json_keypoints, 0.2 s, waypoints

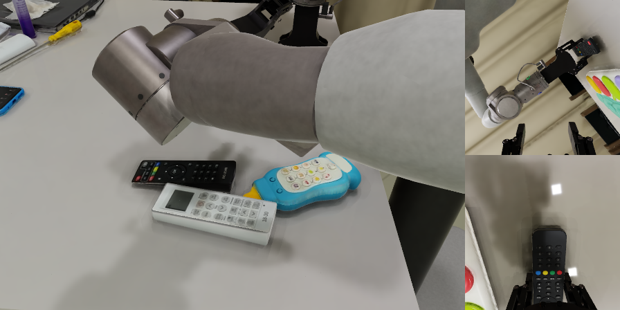R 264 -111 17, 1 1 -100, -98 18 0, 40. L 333 87 192, -35 -92 -20, 57 -4 -82, 58. Camera 339 627 417, 6 -77 -64, -100 -8 1
{"right": {"points": [263.4, -112.6, 137.1, 293.5, -116.5, 17.2, 234.5, -105.9, 17.0]}, "left": {"points": [374.6, 197.4, 216.1, 355.0, 86.0, 160.0, 310.5, 88.9, 224.3]}}

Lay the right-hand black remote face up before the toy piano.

{"right": {"points": [263.5, -112.2, 137.3, 301.2, -117.6, 17.5, 227.2, -104.5, 17.2]}, "left": {"points": [374.5, 197.4, 216.1, 355.1, 86.0, 160.0, 310.4, 88.9, 224.4]}}
